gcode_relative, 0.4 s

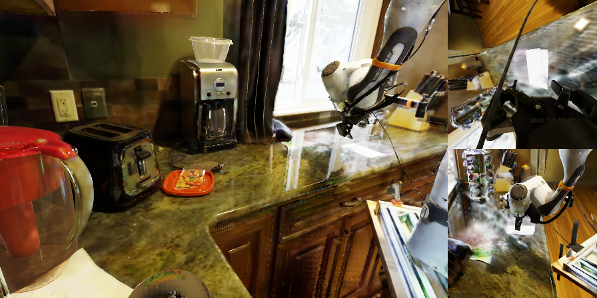R 507 140 96, 49 -46 -74, -43 62 -66, 84. Camera -622 332 386, 88 32 -36, 35 -94 2

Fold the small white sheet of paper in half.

G91 G1 X-0.4 Y0.5 Z0.1 A0.0 B0.0 C0.0 S84.6
